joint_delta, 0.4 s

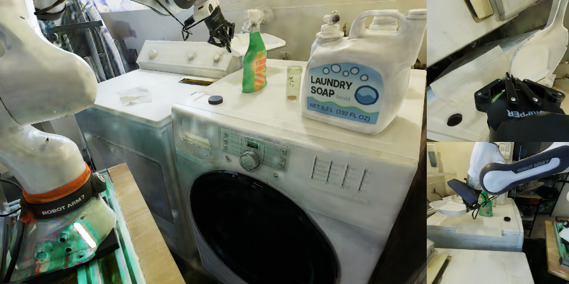R joints -96 -48 114 -90 38 133 108, 668 384 117, 44 -3 -90, 90 -8 44, 4. Camera 108 -498 324, 38 76 -53, 86 -50 -9

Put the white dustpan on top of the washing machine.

R347380570649552484510496
